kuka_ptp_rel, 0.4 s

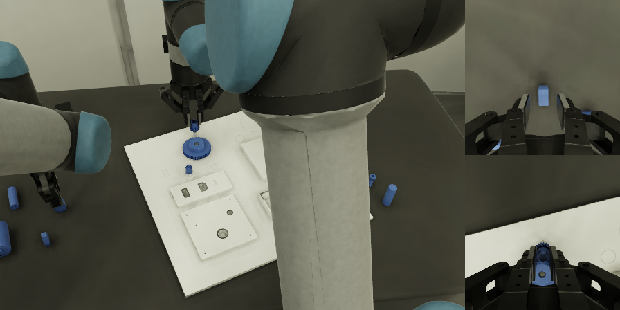R joints -171 -63 98 -125 -90 8, 589 -25 68, 0 0 -100, 1 -100 0, 14. L joints -197 -84 130 -136 -90 58, 436 254 57, 0 0 -100, -97 -25 0, 30. Camera -127 22 700, 68 -13 -72, -17 -98 1

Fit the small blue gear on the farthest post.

R: PTP_REL {A1 -0.05, A2 0.20, A3 0.06, A4 -0.25, A5 0.00, A6 -0.05}
R: GRIP(1.0)
L: PTP_REL {A1 -0.07, A2 0.04, A3 -0.02, A4 0.00, A5 0.02, A6 -0.01}
L: GRIP(30.0)
